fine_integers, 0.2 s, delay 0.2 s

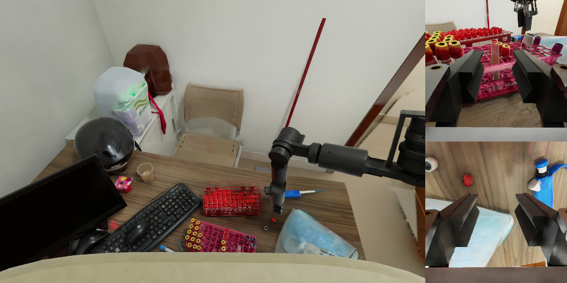R 498 -274 90, 5 -25 -97, 95 -30 13, 39. L 267 19 99, 81 -57 -13, -57 -82 0, 30. Base. Camera 120 -2 860, 68 0 -73, 0 -100 1
49751,-27373,8999,23540,16982,-1502,3931,26702,1945,9915,20062,-6272,17633,3024,0,0,0

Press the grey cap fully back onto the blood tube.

43710,-22589,9711,27303,15051,-108,3098,27610,1676,9830,20131,-6179,17713,3212,0,0,-15
